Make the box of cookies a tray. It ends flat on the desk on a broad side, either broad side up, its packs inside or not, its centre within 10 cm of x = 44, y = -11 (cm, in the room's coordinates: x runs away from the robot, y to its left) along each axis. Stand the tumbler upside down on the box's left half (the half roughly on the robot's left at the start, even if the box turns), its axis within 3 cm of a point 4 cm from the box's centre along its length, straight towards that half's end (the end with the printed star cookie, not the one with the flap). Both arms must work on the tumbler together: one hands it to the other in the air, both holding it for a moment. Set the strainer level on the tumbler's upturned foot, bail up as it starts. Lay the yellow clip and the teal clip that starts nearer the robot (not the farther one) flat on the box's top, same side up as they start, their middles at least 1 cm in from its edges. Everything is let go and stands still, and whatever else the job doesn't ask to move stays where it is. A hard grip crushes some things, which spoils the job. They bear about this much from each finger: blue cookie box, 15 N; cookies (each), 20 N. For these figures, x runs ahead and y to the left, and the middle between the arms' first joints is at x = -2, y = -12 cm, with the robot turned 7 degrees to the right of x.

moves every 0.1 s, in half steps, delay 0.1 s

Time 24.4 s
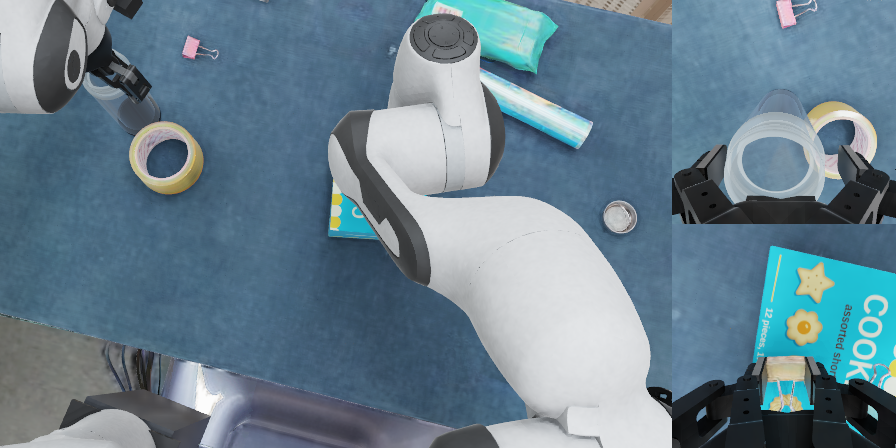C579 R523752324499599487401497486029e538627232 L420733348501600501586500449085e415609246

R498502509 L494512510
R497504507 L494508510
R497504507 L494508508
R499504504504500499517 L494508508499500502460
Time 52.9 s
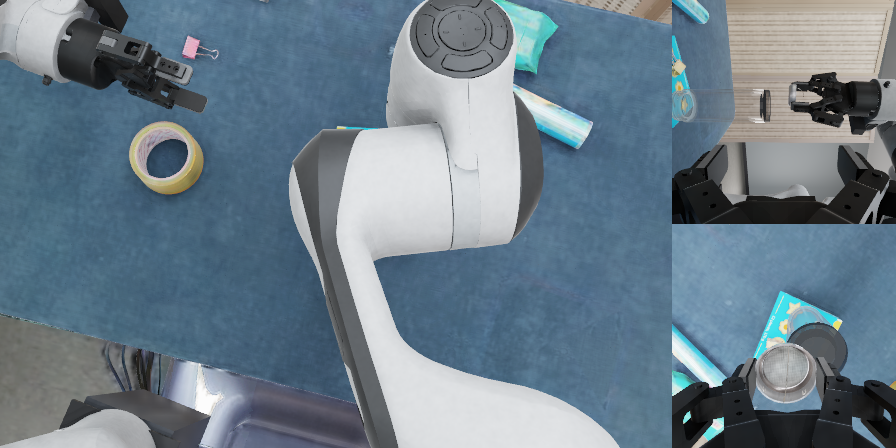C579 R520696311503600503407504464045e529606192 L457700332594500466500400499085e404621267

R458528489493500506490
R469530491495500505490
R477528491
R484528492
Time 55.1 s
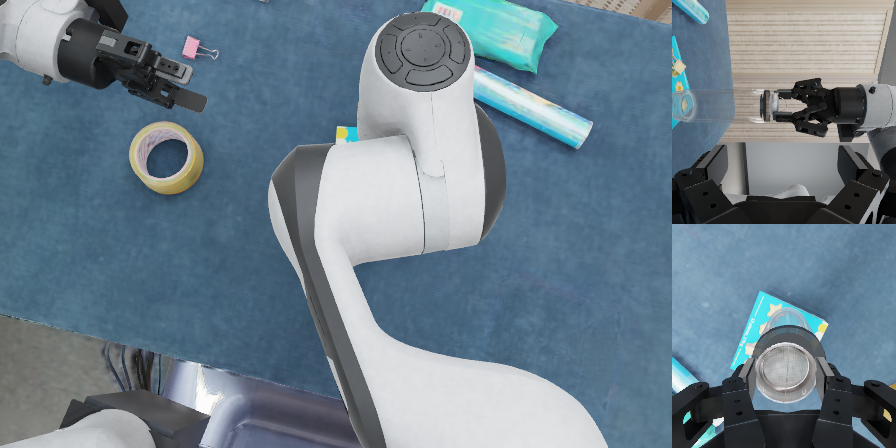C579 R513705309501600500407501464049e529607196 L457700332594500466500400499085e404621267

R501496498500500502523
R501472498500498500524
R501450498500498500516
R501408498500498500507
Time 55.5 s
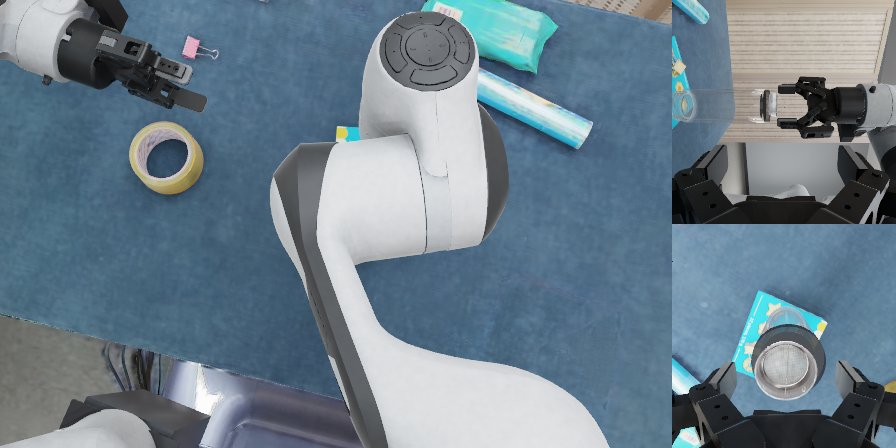C579 R513704309500600500406500465081e529607195 L457700332594500466500400499085e404621267

R501374496
R501370496
R503382495
R503424495496494501500
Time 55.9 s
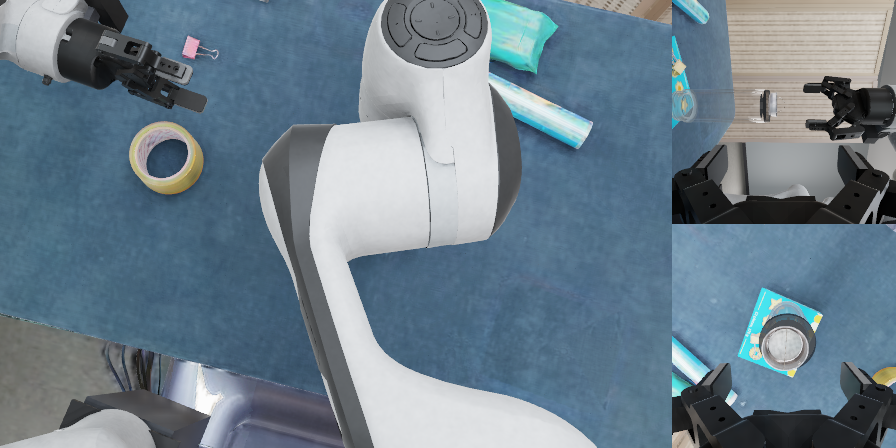C579 R513689310500600502406501466085e528606191 L457700332594500466500400499085e404621267

R503460495494494501500
R503486497494496501500
R503496497494496501500
R503498497494496501500
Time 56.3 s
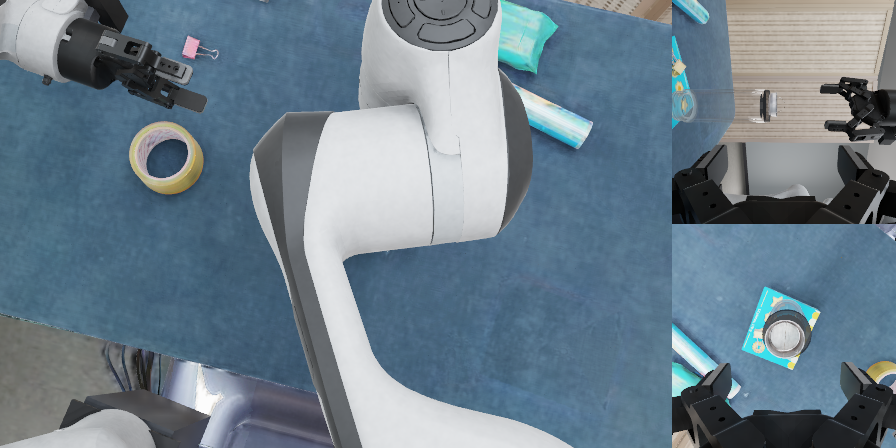C579 R513682309501600503406501465085e527606189 L457700332594500466500400499085e404621267

R503498497494496501500
R502496500494496501500
R501496504
R499498504
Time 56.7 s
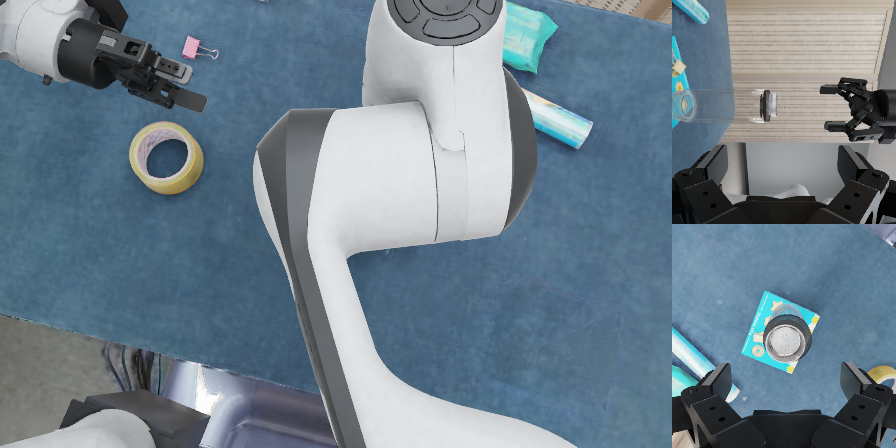C579 R514682308500600501407501464085e527606189 L457700332594500466500400499085e404621267

R497500505
R497502503
hold
hold
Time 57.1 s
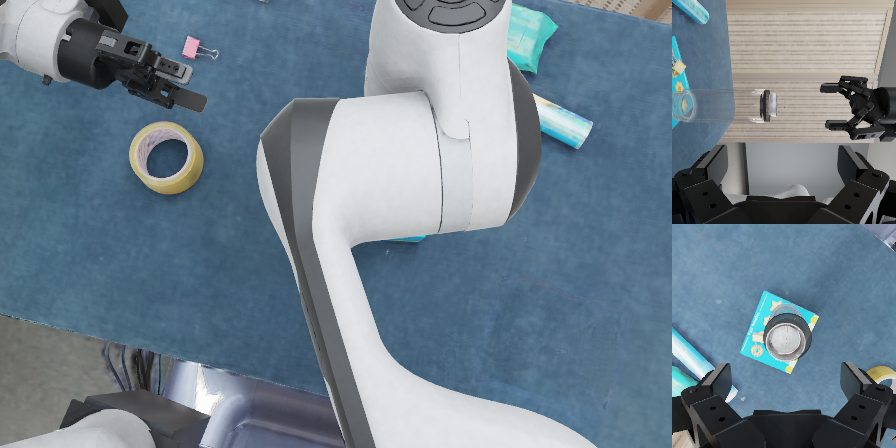C579 R514682309500600500407500464085e528606191 L457700332594500466500400499085e404621267

hold
hold
hold
hold
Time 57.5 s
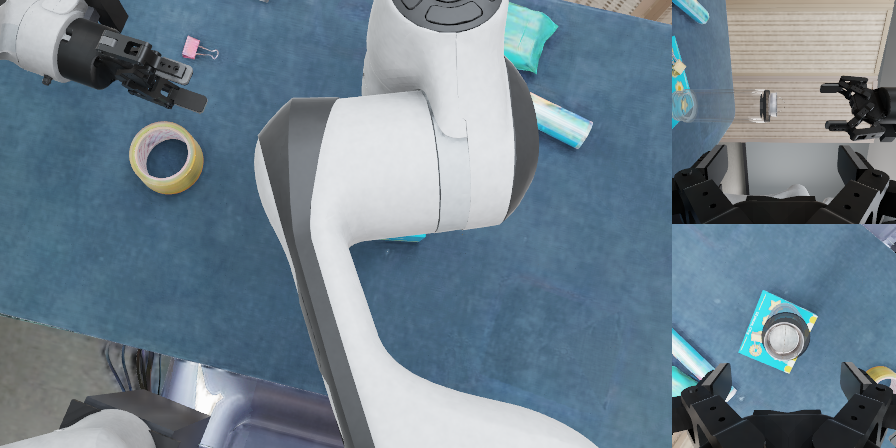C579 R513682309500600500407499463085e528606191 L457700332594500466500400499085e404621267

hold
hold
hold
hold
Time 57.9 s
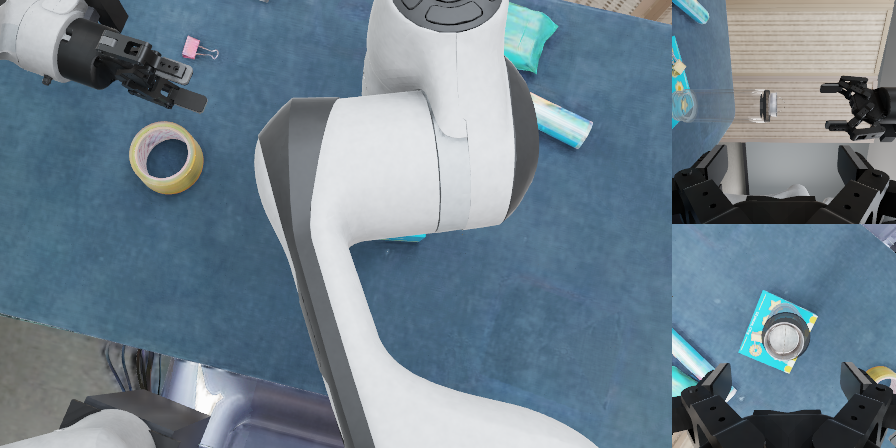C579 R513682309499600500407499463085e528606191 L457700332594500466500400499085e404621267

hold
hold
hold
hold
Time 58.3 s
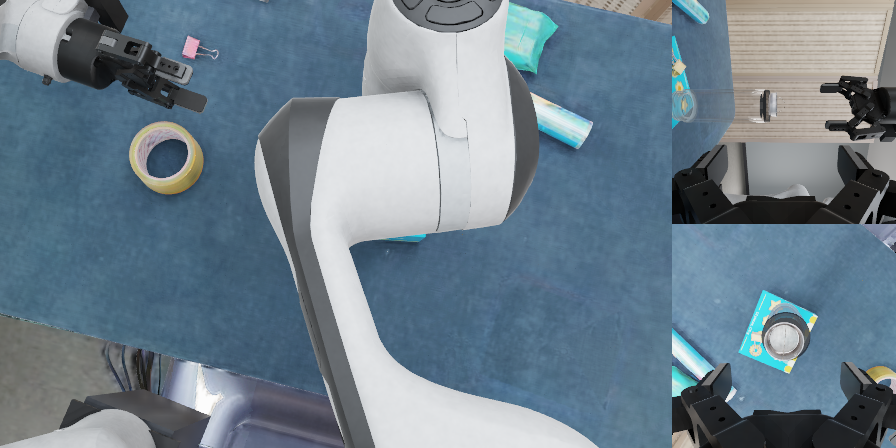C579 R513682309499600500407499463085e528606191 L457700332594500466500400499085e404621267

hold
hold
hold
hold
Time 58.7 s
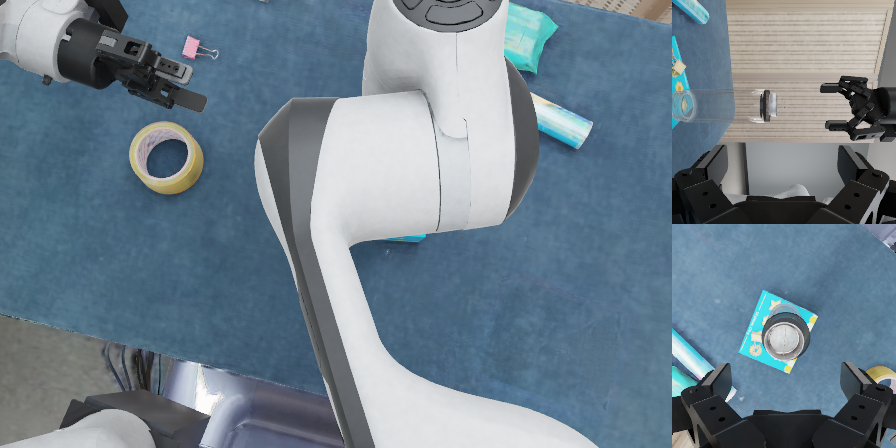C579 R513682309499600500407499463085e528606191 L457700332594500466500400499085e404621267

done
